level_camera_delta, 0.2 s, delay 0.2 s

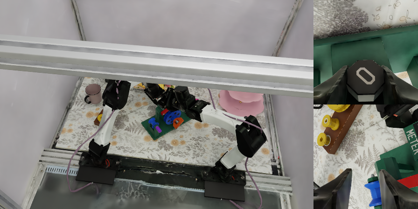R 23 1045 840, -54 44 72, 78 57 24, 31. L 20 1193 952, 21 98 3, 81 -19 55, 34. Camera 1262, 0 78 62, 100 0 0

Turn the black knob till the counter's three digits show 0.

R500500500500500500501 L506493505517503470489
